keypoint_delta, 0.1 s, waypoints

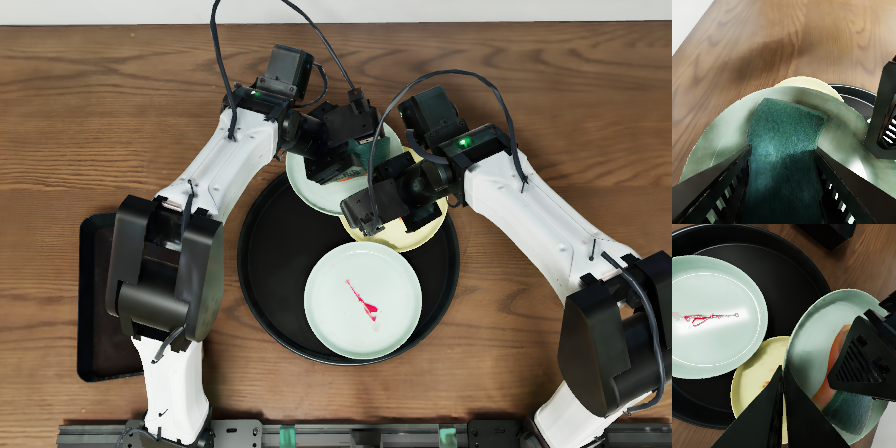R 54 774 303, -50 87 5, -47 -31 83, 3. L 28 778 392, 68 72 9, 16 -3 -99, 53. Camera 894, -1 94 34, 100 1 0

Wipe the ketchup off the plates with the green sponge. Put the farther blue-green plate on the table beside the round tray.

R498500498499499505503501497 L488516464493502558504495481
